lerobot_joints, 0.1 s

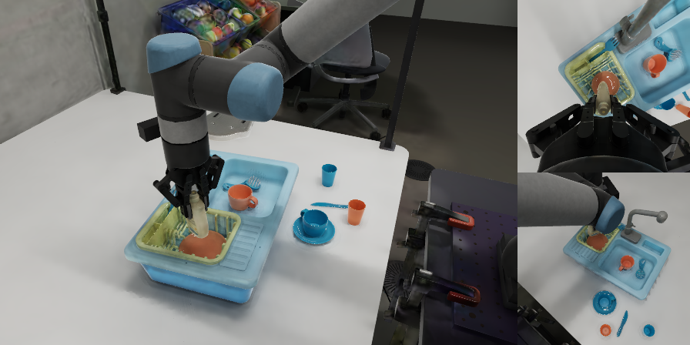R joints -183 -62 104 -132 -90 23, 597 100 183, -1 0 -100, -44 -90 1, 25. Camera 282 541 642, 31 -75 -59, -92 -39 0
{"j1.pos": -183.2, "j2.pos": -61.9, "j3.pos": 103.9, "j4.pos": -131.7, "j5.pos": -90.2, "j6.pos": 23.1, "grip.pos": 29}

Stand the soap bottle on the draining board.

{"j1.pos": -183.4, "j2.pos": -61.9, "j3.pos": 104.0, "j4.pos": -131.9, "j5.pos": -90.2, "j6.pos": 23.1, "grip.pos": 0}
